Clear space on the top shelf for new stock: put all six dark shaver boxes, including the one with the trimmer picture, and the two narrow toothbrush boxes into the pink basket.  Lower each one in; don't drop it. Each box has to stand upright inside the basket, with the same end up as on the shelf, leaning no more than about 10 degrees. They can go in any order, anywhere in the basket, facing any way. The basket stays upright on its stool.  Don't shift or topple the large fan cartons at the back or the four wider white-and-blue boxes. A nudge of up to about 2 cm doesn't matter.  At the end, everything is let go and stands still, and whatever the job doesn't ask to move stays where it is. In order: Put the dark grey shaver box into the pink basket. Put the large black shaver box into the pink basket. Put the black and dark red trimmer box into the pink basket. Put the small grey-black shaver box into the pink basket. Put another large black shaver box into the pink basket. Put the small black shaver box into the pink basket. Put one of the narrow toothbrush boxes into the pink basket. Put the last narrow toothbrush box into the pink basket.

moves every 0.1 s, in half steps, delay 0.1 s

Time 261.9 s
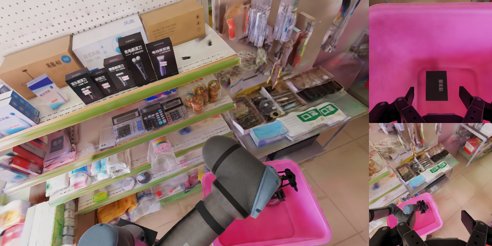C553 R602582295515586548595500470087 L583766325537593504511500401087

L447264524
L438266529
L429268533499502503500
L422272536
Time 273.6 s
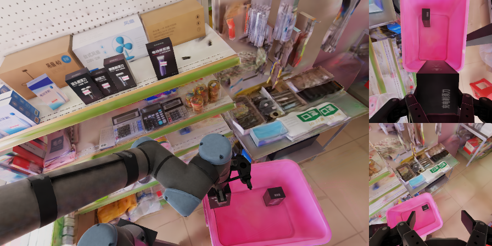C553 R602582295515586548595500470087 L502679298500600500513500401066

L555720437500504500490
L549724444
L544724448
L536728454
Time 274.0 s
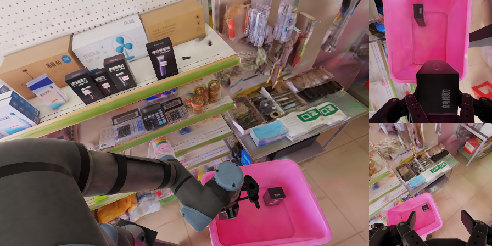C553 R602582295515586548595500470087 L509706291500600500511500401066

L532728459
L527730468
L522732472
L514734478
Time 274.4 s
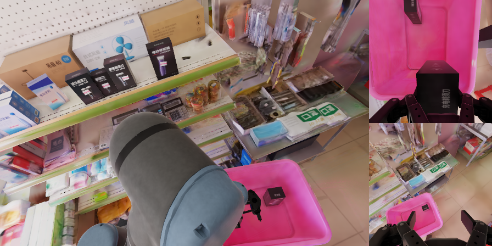C553 R602582295515586548595500470087 L513733287500600500511500401066

L509734482
L503726488
L500720491
L499702494
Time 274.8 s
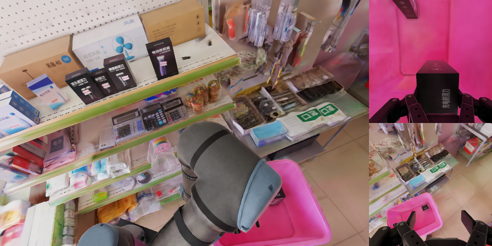C553 R602582295515586548595500470087 L515761286500600500511500401066

L497688495
L496664497
L496646497
L496622497
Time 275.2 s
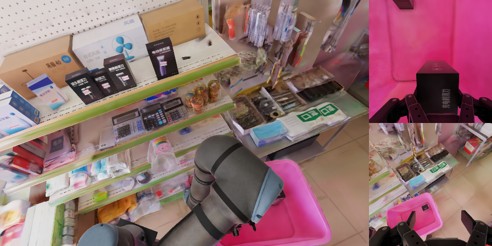C553 R602582295515586548595500470087 L515783285500600500511500401066

L497602499
L499578498
L499560498
L499540498
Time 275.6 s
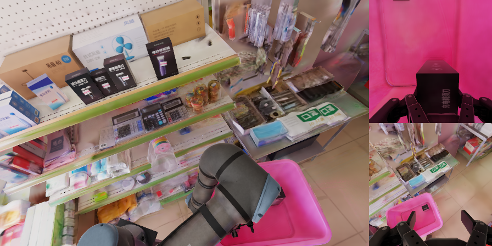C553 R602582295515586548595500470087 L514795285500600500511500401066

L499528498
L500518500
L500512500
L500508500500500500522
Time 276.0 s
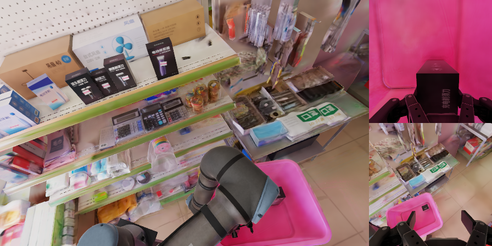C553 R602582295515586548595500470087 L514798285500600500511500401066

L500504500500500500522
L500502500500500500522
L497500499500500500522
L497500499500500500516
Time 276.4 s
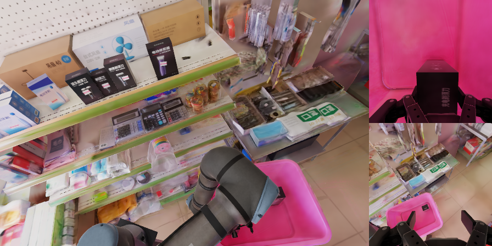C553 R602582295515586548595500470087 L515798285500600500511500401086

hold
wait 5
L501488502
L501474502
L503442501
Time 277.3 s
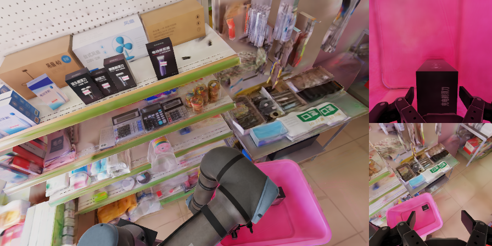C553 R602582295515586548595500470087 L514798285500600500511500401087

L504414503
L502374504
L500342504
L496312511
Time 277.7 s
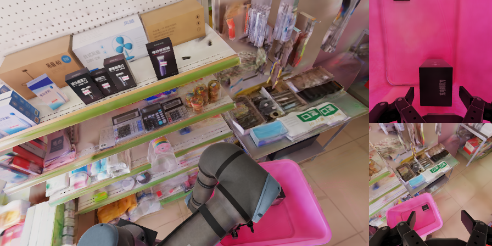C553 R602582295515586548595500470087 L514787285500600500511500401087

L494290516
L489280525
L484274532
L479272541
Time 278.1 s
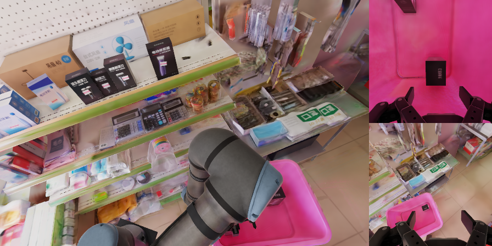C553 R602582295515586548595500470087 L514762287500600500511500401087

L475272547
L472274553
L468276559
L465280567
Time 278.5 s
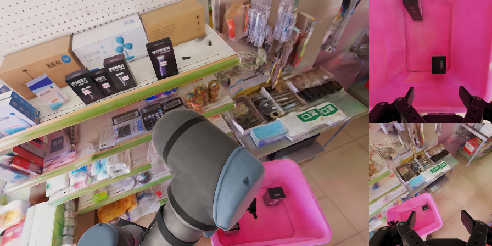C553 R602582295515586548595500470087 L511735294500600500511500401087

L461282573500498500500
L458284579
L456286585500496500500
L454288590500494500482
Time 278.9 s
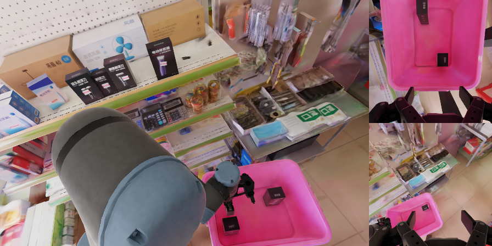C553 R602582295515586548595500470087 L506709303500600499512499401087

L452290595502494499482
L452292600502494499482
L451292602502494499490
L449294603500494500500
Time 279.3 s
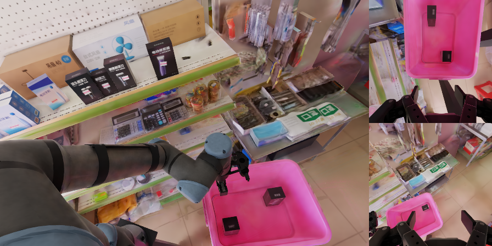C553 R602582295515586548595500470087 L501684314500600500514500401069

L447294604500494500500
L447294604500492500500
L447294604500492500500
L447292604500492500500
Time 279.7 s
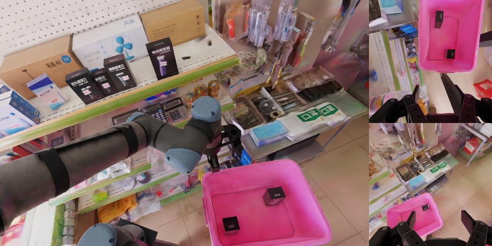C553 R602582295515586548595500470087 L495660327500600500517500401069

L447292604500492500500
L447292604500492500500
L447294604500492500500
L448294606500492500500
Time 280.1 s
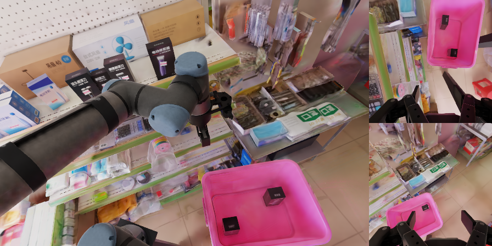C553 R602582295515586548595500470087 L489636340500600499520499402069

L448294606502494499500
L446296607500494500500
L446298607500494500500
L445300609500494500500
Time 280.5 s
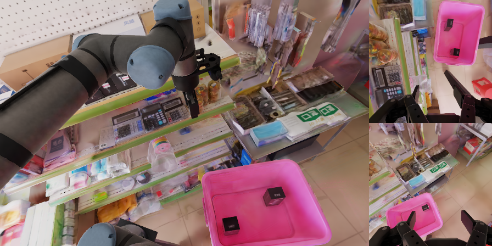C553 R602582295515586548595500470087 L483611353500600500523500403069

L444302612500494500500
L440306618
L438312624500494500500
L435328634
